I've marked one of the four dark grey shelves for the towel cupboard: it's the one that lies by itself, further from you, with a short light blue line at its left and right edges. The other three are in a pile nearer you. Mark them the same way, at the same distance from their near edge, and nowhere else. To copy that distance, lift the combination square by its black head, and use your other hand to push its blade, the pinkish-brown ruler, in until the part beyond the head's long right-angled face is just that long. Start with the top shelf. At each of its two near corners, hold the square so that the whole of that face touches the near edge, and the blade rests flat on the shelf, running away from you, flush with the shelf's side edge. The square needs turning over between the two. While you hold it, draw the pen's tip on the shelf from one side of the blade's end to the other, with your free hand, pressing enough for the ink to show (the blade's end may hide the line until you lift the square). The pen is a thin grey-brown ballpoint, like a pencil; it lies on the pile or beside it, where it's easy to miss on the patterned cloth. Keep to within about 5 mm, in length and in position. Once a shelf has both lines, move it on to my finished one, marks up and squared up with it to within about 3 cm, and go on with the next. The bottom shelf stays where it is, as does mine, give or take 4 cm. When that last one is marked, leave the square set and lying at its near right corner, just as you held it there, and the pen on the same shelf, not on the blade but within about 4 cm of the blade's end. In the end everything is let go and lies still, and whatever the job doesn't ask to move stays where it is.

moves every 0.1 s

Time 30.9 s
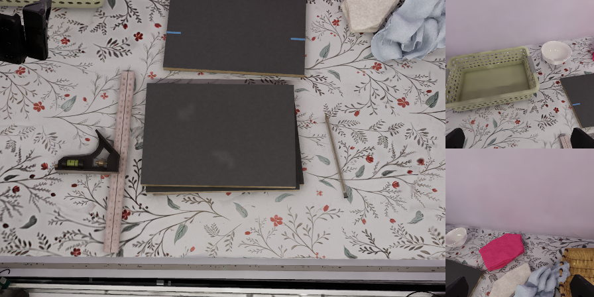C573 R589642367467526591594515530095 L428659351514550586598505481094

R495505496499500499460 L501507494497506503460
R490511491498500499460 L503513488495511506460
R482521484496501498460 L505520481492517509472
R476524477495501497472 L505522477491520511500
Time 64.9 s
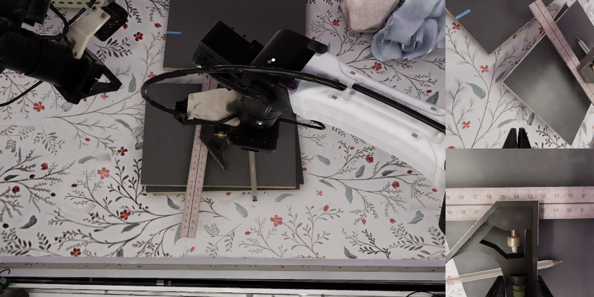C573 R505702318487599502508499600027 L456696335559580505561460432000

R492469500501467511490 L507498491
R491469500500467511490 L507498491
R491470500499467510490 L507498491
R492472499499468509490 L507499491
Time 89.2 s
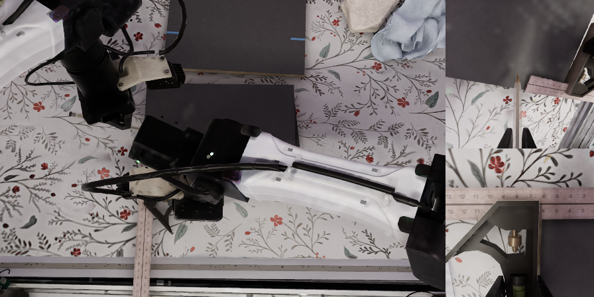C573 R484708295479598503499497600027 L460696320517595475529471409007

R498497500 L500497501
R499498499 L500497501
R500498499 L500497501
R500498499 L500498501
R500498499 L500498501
L500498501
R500498499 L500498501
L500498501
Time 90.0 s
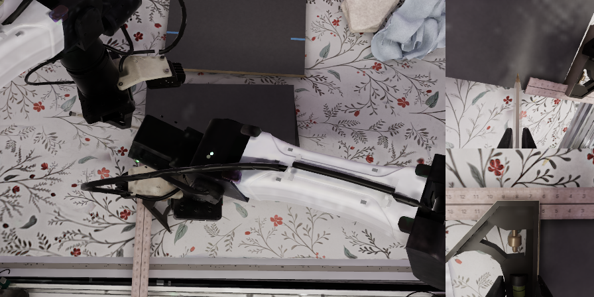C573 R484708295478598503499497600027 L460696320517595476529471409007

hold
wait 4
R501500501 L499502498
R502501503 L499503497
R502502503 L499504495
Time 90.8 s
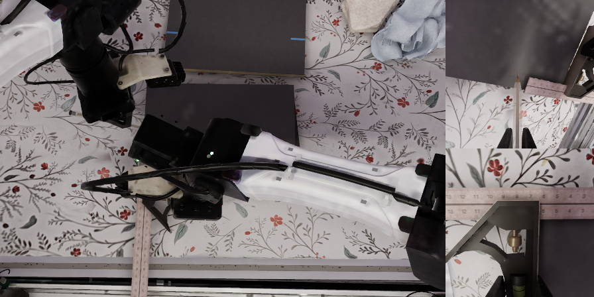C573 R484708295478598503500497600027 L460695320517596476529472409007

R503503504499501499490 L499505494
R503504503 L499508492
R504505502 L500510492
R504506503 L501512492
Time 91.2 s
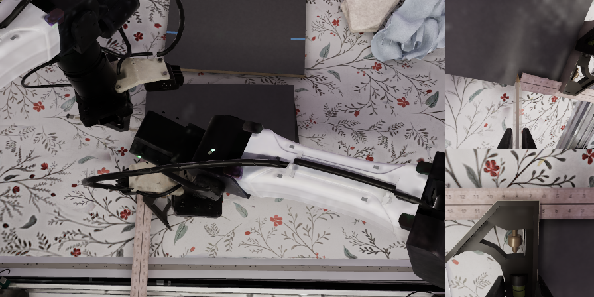C573 R484708296478597502500497600027 L459695318517595476529471409007

R505507503 L501512492
R505507503 L501510494
R505507503 L500508496
R505507503 L501507498
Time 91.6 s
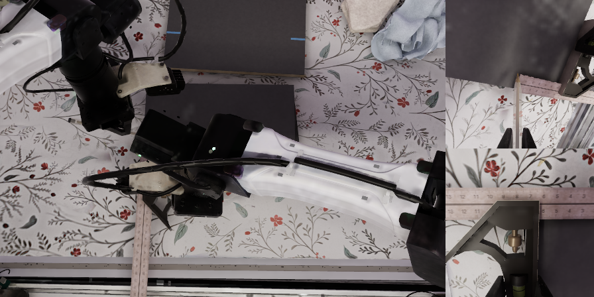C573 R484708296477597502500498600027 L460696317517596476529472409007

R505507503 L500507498
R505506503 L500507497
R504507503 L500507497
R504507502 L500506497
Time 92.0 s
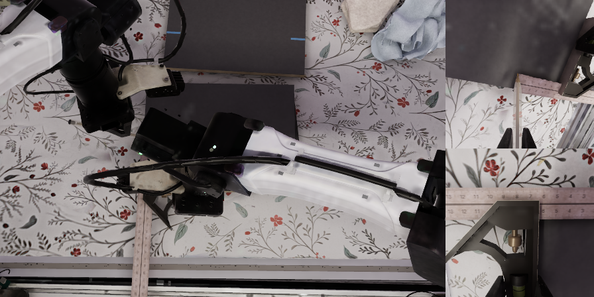C573 R484708296477597501500498600027 L460697317517595475529471409007

R504506502 L500504499
R503505501 L500502500
R502504500
R501503500
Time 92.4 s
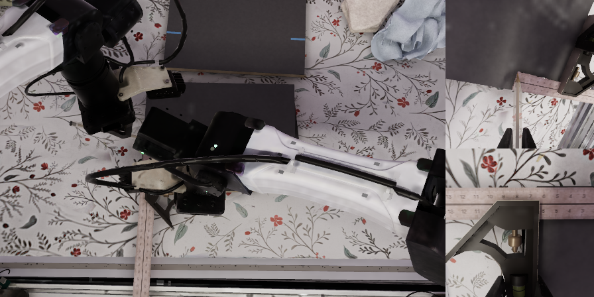C573 R485708297478597501500499600027 L460697317517596476529472409007

R501503500
R501503500
R501503500
R501503500 L500503500
R501503500 L500505500
L501506501
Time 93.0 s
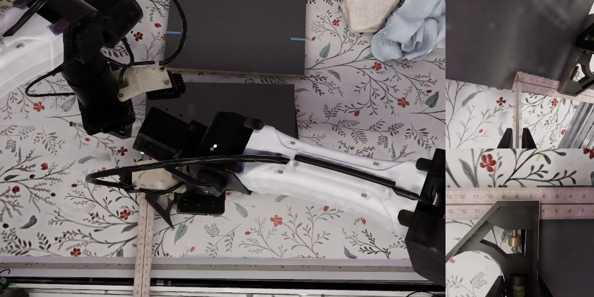C573 R485709297478598501500498600027 L460698317517595475529471409007

L501507501
L501505502
L501505501
L501504501
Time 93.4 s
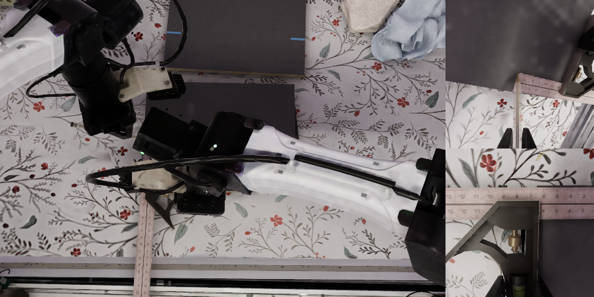C573 R485709297478598501500498600027 L460699317517596476529472409007

L500504500
L500503500
L500503500
L500503500
L500503500
L500503500
L500503500
L500503500
L500503500
L500503500
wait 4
L497500501
L493500501
L491501501
L489501500
